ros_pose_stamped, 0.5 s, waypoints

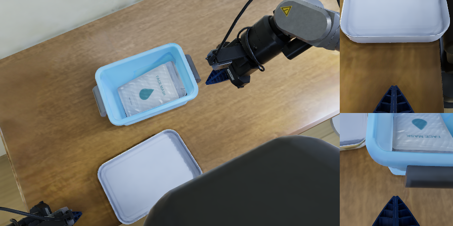R 370 -222 97, 5 61 -79, 100 -5 3, 0. L 210 246 43, 6 -64 -76, -100 -7 -2, 0. Camera 145 10 853, 24 -12 -96, -44 -90 0
right_pose: {position: {x: 0.3696, y: -0.2217, z: 0.0971}, orientation: {x: -0.681, y: -0.656, z: -0.243, w: 0.214}}
right_gripper: {position: 0.0000}
left_pose: {position: {x: 0.2099, y: 0.2455, z: 0.0427}, orientation: {x: 0.685, y: -0.643, z: 0.257, w: 0.228}}
left_gripper: {position: 0.0000}

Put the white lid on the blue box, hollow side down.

right_pose: {position: {x: 0.2364, y: -0.1675, z: 0.0323}, orientation: {x: -0.643, y: -0.685, z: -0.234, w: 0.249}}
left_pose: {position: {x: 0.2103, y: 0.2375, z: 0.0319}, orientation: {x: 0.685, y: -0.643, z: 0.257, w: 0.228}}
